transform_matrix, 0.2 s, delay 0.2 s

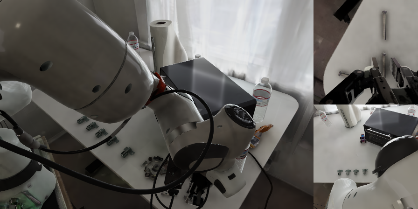R 401 -278 22, -22 18 -96, 67 74 -1, 27. Camera 190 -541 647, 35 70 -62, 86 -51 -9
matrix: -0.708 0.672 -0.216 0.401 0.647 0.741 0.181 -0.278 0.282 -0.012 -0.959 0.022; gripper: 0.027

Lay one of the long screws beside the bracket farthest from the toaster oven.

matrix: -0.711 0.677 -0.191 0.404 0.654 0.736 0.175 -0.276 0.259 -0.001 -0.966 0.015; gripper: 0.026
